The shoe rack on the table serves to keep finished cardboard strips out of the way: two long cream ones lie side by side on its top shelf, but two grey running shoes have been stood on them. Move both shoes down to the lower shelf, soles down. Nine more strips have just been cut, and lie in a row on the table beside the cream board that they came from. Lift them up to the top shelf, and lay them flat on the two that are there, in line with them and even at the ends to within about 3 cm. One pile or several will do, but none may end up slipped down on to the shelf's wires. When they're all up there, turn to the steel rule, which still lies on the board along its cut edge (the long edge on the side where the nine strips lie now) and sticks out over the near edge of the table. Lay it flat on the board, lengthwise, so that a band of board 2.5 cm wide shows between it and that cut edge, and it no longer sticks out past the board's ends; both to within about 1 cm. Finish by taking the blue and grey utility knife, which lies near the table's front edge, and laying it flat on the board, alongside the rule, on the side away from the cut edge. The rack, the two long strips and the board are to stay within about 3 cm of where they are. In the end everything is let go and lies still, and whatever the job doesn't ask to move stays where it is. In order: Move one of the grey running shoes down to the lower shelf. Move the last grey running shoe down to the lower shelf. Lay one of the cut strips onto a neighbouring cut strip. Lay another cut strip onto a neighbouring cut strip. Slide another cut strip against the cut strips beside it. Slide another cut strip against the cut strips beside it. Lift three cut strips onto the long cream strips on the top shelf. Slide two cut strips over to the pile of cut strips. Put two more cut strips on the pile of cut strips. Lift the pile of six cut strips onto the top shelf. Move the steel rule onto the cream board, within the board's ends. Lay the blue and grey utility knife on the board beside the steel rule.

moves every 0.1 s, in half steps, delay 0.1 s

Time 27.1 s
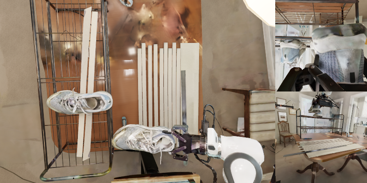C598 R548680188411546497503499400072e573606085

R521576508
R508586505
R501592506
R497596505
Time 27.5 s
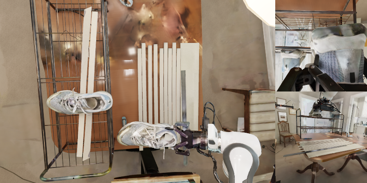C598 R553691189412546495505499400072e574609091

R496574507
R493576507504502505490
R489578510504504505490
R489588510504506505490
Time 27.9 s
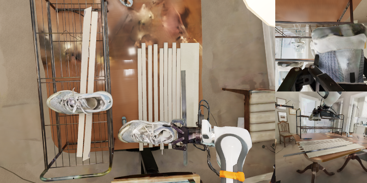C598 R553704188412547493507498400072e573612098

R474594507505506503490
R461594506505506503490
R461572506505504503490
R441552503505504503490
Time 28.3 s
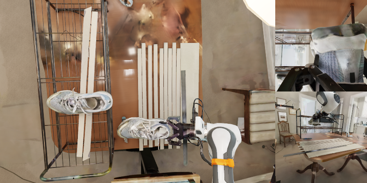C598 R551717188412546493507497400072e572615104

R427538504505504503490
R432524503505506503490
R418514499504504500490
R411508496504504500490
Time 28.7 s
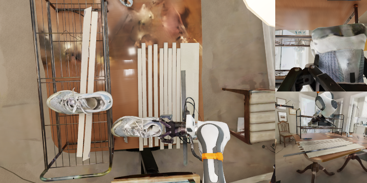C598 R543723189411545493507498400072e570617106

R406504496504506500490
R399498491504506500490
R399494489503506499490
R404492487503508499490
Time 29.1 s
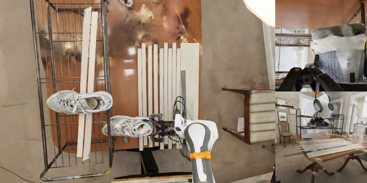C598 R530725189411545492508499400072e567617106

R402490486501508498490
R401492485500508500490
R407492487500508500490
R405494486498508499490
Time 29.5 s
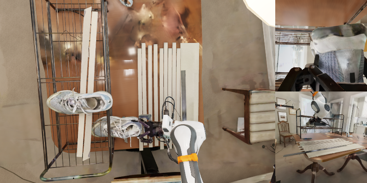C598 R516724189411545493508500400072e563615104

R405494486498508499490
R410494486498508499490
R406494484499508497490
R405496486499508497490
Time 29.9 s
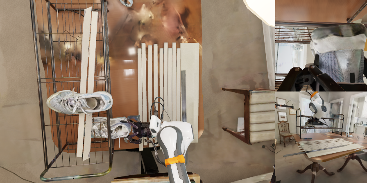C598 R502724188411544492508500400072e560615103

R411496484499508497490
R409500483499508497490
R408502485498508499490
R429504489498508499490
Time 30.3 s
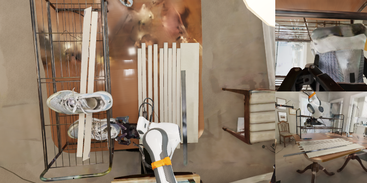C598 R488724187411545493508500400072e556615102

R451518491499508497490
R470532495499508497490
R484536499499508497490
R489534498499506497490
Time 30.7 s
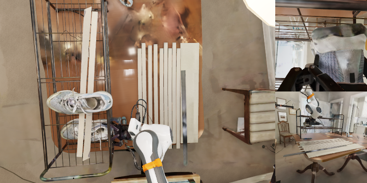C598 R480725186411545493507500400072e554615102

R493524500501506498517
R492514502503504499517
R492508502503504499517
R493508500503504499511
